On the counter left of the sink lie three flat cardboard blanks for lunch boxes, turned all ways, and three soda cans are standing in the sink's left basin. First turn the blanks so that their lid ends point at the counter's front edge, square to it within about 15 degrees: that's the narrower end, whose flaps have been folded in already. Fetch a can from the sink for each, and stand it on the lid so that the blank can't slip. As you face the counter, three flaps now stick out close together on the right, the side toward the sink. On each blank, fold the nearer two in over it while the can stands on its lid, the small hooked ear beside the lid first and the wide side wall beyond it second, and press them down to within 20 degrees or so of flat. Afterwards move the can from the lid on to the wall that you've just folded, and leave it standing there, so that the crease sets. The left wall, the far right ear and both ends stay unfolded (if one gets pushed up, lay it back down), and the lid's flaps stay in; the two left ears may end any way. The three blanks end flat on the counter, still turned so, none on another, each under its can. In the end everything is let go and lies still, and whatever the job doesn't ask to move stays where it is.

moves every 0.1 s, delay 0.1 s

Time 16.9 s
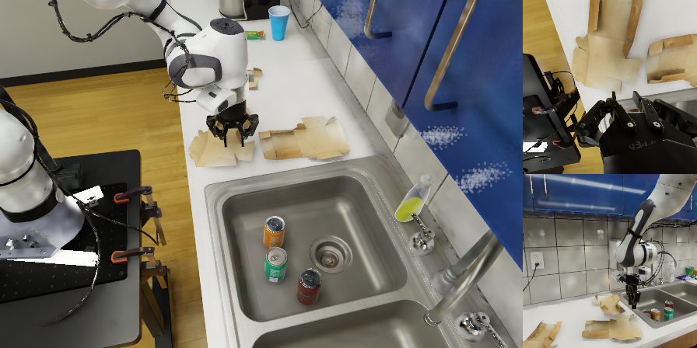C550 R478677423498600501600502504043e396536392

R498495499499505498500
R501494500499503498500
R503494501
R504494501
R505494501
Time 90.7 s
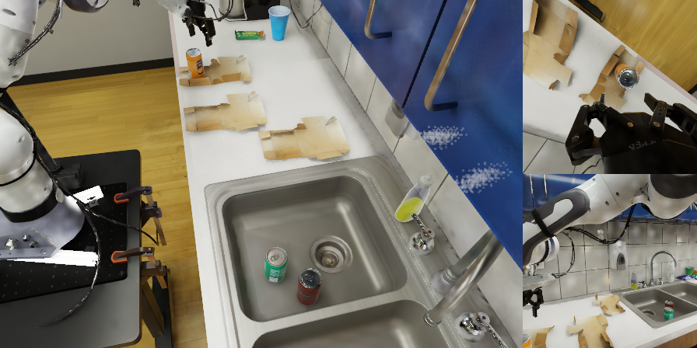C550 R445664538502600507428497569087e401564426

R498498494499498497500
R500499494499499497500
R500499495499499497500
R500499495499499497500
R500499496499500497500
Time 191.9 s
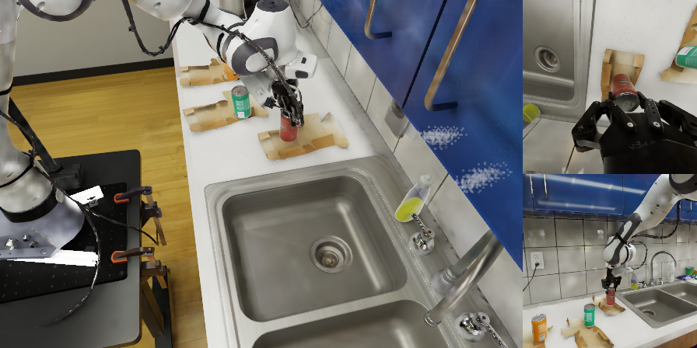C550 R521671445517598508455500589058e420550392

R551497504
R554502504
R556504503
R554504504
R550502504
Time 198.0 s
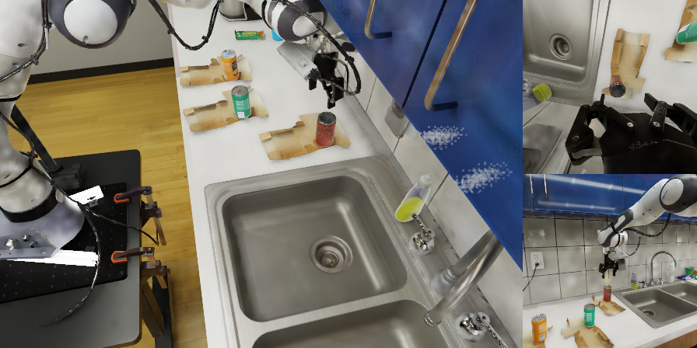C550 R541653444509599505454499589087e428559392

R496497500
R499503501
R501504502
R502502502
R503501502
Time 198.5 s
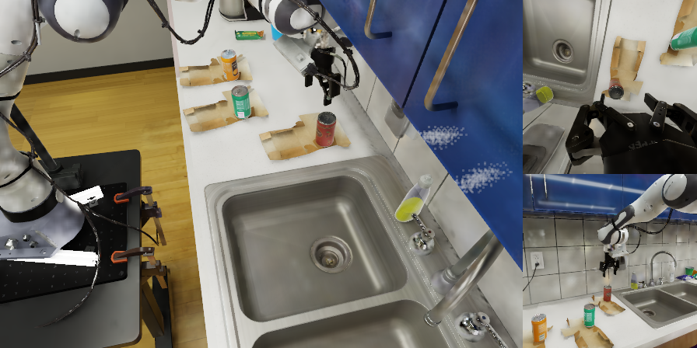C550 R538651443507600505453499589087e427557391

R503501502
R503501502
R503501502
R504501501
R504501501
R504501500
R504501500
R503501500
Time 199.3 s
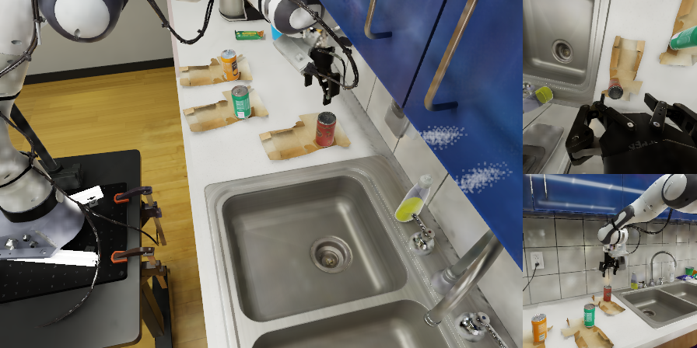C550 R538651443507600505454499589087e427557391

R503501500
R502501500
hold
hold
hold
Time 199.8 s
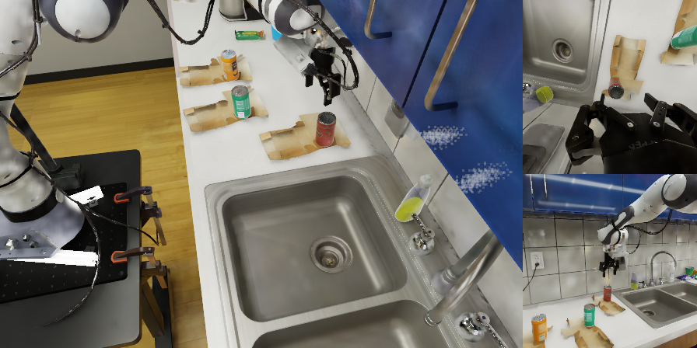C550 R538652443508600505454499589087e427557391

hold
hold
hold
hold
hold
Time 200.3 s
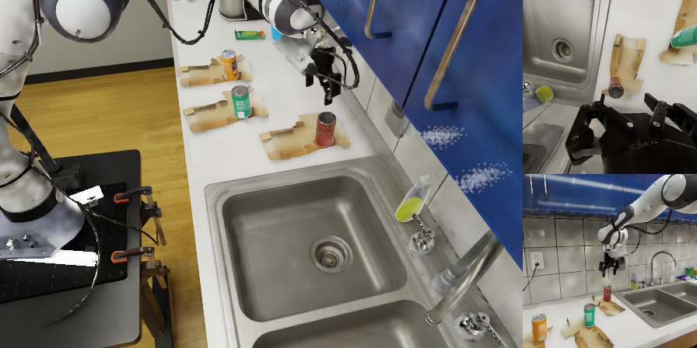C550 R539651443508600505454500589087e427557392

hold
hold
hold
hold
hold
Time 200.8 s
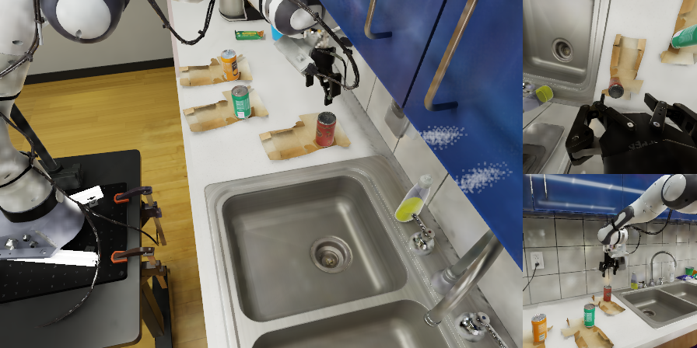C550 R539651443508600505454500589087e427558392

done
